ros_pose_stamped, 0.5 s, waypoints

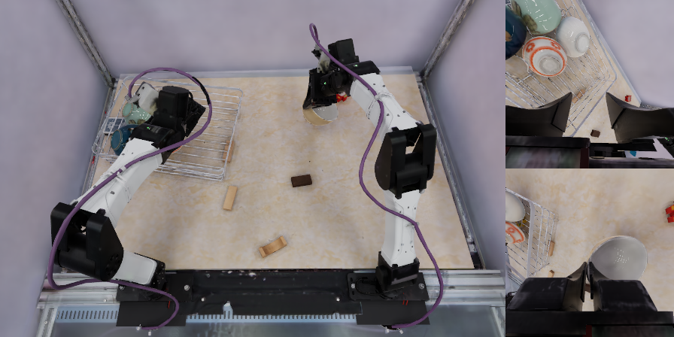R 505 -123 145, 46 45 -77, 24 -89 -38, 6. L 413 215 211, 80 15 -57, 53 -62 57, 69. Camera -162 16 957, 48 3 -88, 0 -100 -3
right_pose: {position: {x: 0.5049, y: -0.1233, z: 0.1452}, orientation: {x: -0.937, y: -0.067, z: -0.260, w: 0.221}}
right_gripper: {position: 0.0061}
left_pose: {position: {x: 0.4131, y: 0.2148, z: 0.2108}, orientation: {x: 0.786, y: 0.412, z: 0.441, w: 0.135}}
left_gripper: {position: 0.0686}

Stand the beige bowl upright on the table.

right_pose: {position: {x: 0.5366, y: -0.2037, z: 0.1005}, orientation: {x: -0.950, y: -0.139, z: -0.279, w: 0.027}}
right_gripper: {position: 0.0000}
left_pose: {position: {x: 0.4108, y: 0.2657, z: 0.1697}, orientation: {x: 0.795, y: 0.405, z: 0.442, w: -0.093}}
